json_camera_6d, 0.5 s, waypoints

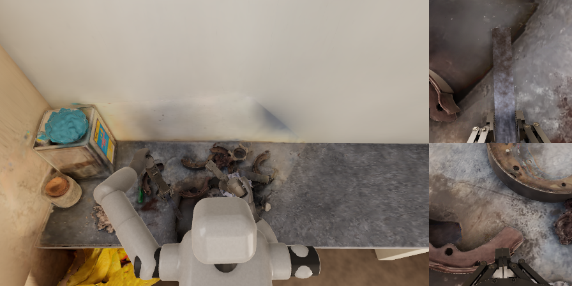R -28 209 1298, -51 3 86, 67 -61 42, 0. L -247 298 1275, 34 84 43, -80 50 -34, 26. Camera 1244, 1 -56 -83
{"right": {"position": [-0.028, 0.209, 1.298], "rotation": [-0.539, -0.789, -0.294, 0.670, -0.613, 0.418], "gripper": 0.000}, "left": {"position": [-0.247, 0.298, 1.275], "rotation": [0.499, 0.227, -0.836, -0.799, 0.495, -0.342], "gripper": 0.026}}

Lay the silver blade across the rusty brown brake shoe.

{"right": {"position": [-0.028, 0.209, 1.298], "rotation": [-0.539, -0.789, -0.294, 0.670, -0.613, 0.418], "gripper": 0.000}, "left": {"position": [-0.245, 0.281, 1.248], "rotation": [0.499, 0.227, -0.836, -0.799, 0.495, -0.342], "gripper": 0.000}}
